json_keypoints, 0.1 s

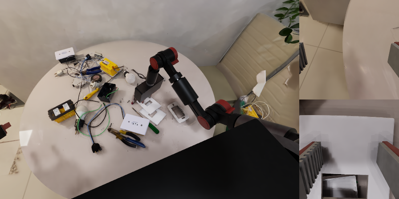R 529 -177 24, 19 8 -98, 36 -93 0, 44. L 541 448 131, 76 -1 -65, -1 -100 1, 70. Base. Head -22 55. Camera 104 -25 658, 53 -22 -82, -38 -93 0
{"right": {"points": [506.2, -186.3, 141.1, 517.6, -146.8, 23.8, 540.8, -206.8, 23.5]}, "left": {"points": [450.1, 449.3, 209.7, 540.4, 402.6, 131.7, 541.4, 492.6, 130.8]}, "base": [0.0, 0.0, 0.000], "head": [-0.384, 0.959]}

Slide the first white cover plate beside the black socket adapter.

{"right": {"points": [509.2, -188.4, 141.0, 520.6, -148.9, 23.7, 543.7, -208.8, 23.4]}, "left": {"points": [450.1, 449.2, 209.5, 540.4, 402.5, 131.5, 541.4, 492.5, 130.6]}, "base": [-0.1, 0.0, 0.000], "head": [-0.383, 0.956]}
